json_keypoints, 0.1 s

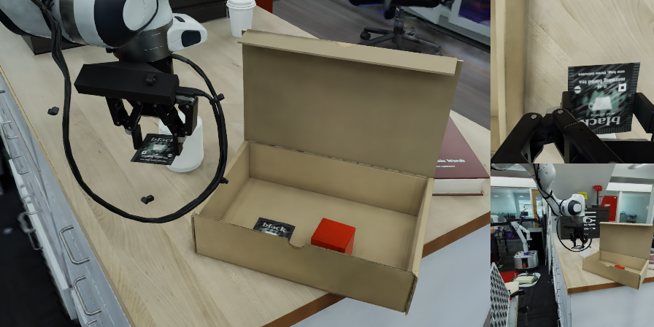R 562 267 114, 4 3 -100, -57 82 0, 65. Camera 196 -361 590, 54 61 -58, 75 -66 0
{"arm": {"points": [557.1, 263.8, 234.2, 586.1, 232.0, 114.5, 538.1, 301.7, 114.2]}}

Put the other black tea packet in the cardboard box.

{"arm": {"points": [551.6, 217.9, 243.2, 573.0, 204.5, 123.7, 547.8, 241.5, 123.5]}}
